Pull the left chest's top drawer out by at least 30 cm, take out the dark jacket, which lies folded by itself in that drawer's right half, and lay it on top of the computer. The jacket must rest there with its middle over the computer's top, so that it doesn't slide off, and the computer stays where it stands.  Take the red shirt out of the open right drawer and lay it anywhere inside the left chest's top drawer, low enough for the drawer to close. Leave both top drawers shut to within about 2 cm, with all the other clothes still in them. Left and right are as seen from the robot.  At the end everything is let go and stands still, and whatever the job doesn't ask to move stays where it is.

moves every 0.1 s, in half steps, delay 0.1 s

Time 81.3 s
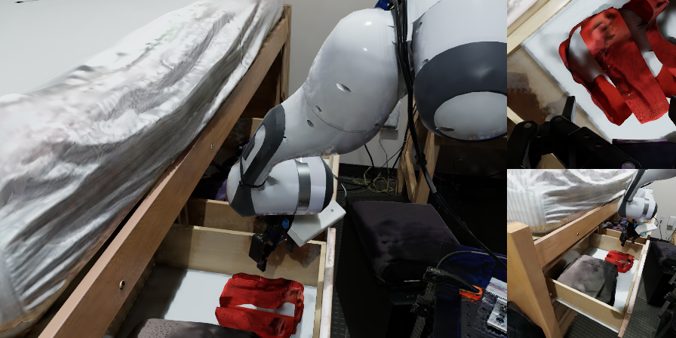C531 R517674437493600504430498429087e558529359

R588432491498460502500
R560448486497472504500
R550456486497476504500
R545462489499480504500
R545464491499480504500
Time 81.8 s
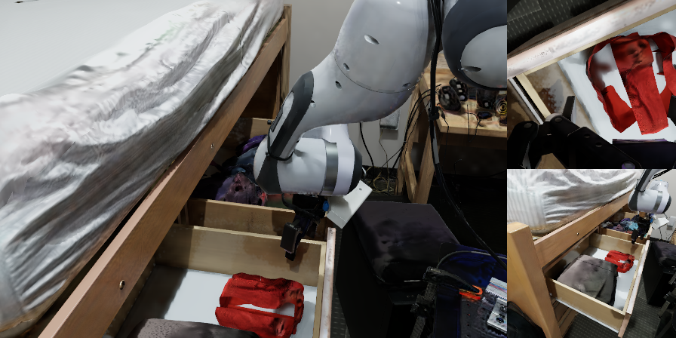C531 R530667438493600503445499416087e564519363

R542466492499482504500
R536466493497486504500
R532468494497488504500
R528468493499488504500
R528470493499488504500
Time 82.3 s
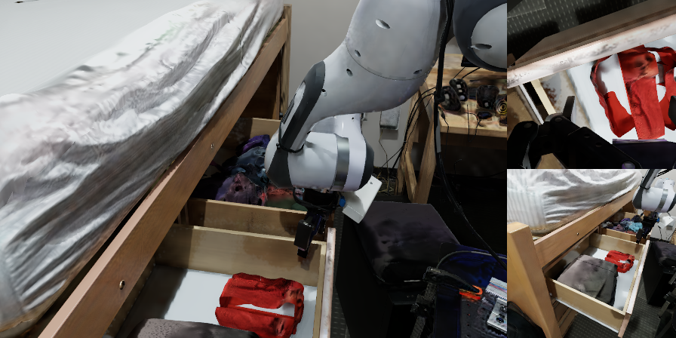C531 R535666438493600503451499413087e567516364

R528470492499488504500
R524474493497490504500
R518474491497494504500
R514476493497496504500
R512478492497496504500
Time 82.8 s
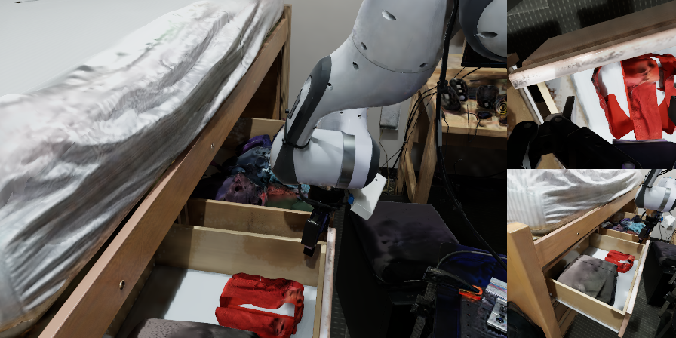C531 R537665438493600503455500411087e569514365

R512478492
R512478492
R508480491
R504482493
R499488494
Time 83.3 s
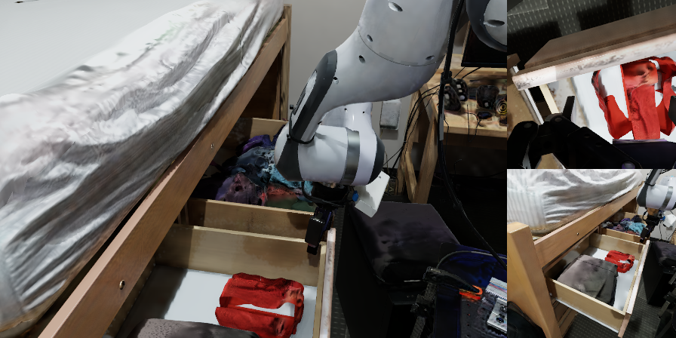C531 R539663438492600502456499410087e570513366

R498494498
hold
R500504502
R501506504
R501506504
